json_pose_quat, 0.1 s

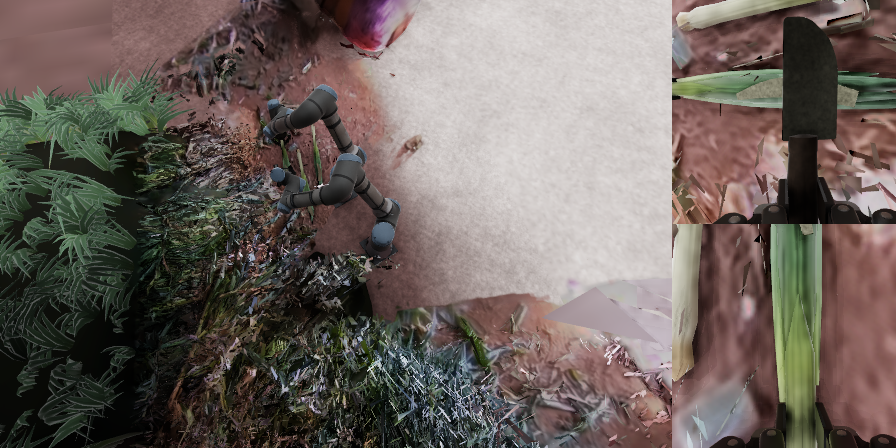R 134 -709 33, 12 33 -94, 94 -33 0, 23. L 280 -484 115, -12 -50 -86, 32 80 -51, 22. Camera 555 643 1993, -20 -33 -92, -85 52 0
{"right": {"position": [0.134, -0.709, 0.033], "rotation": [0.104, -0.803, -0.568, -0.147], "gripper": 0.023}, "left": {"position": [0.280, -0.484, 0.115], "rotation": [0.013, -0.172, -0.949, 0.264], "gripper": 0.022}}

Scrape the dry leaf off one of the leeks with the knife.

{"right": {"rotation": [0.104, -0.804, -0.567, -0.147], "gripper": 0.000}, "left": {"position": [0.277, -0.493, 0.114], "rotation": [0.014, -0.172, -0.949, 0.263], "gripper": 0.000}}
